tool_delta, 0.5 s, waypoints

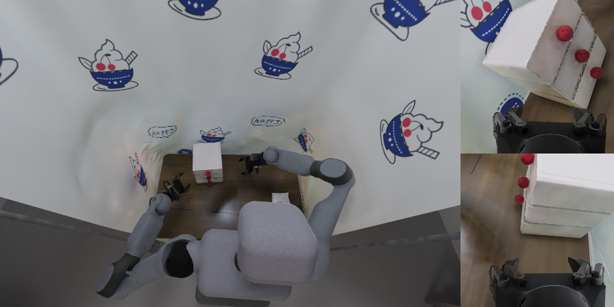R 82 1195 540, -51 85 13, -11 -21 97, 83. L -257 1193 462, 28 61 74, 43 61 -67, 83. Camera 1362, 1 88 47, 100 -2 0

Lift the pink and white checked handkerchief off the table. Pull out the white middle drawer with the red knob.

R378419453521471509481 L530545500514504445485
